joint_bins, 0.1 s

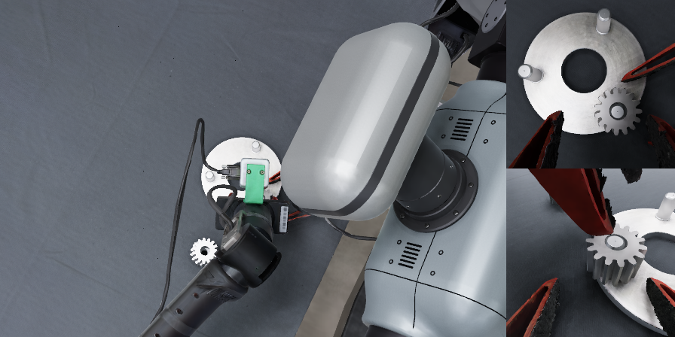R joints -35 141 -44 -131 -58 61, 208 -25 15, 65 63 -43, 70 -71 1, 59. L joints -3 153 -37 57 83 -40, 247 9 64, 20 -47 -86, -93 -36 -2, 57. Camera 143 229 1242, 10 -22 -97, -91 -43 0

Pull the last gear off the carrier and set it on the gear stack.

127 128 128 127 127 128 164 133 130 123 131 128 130 163
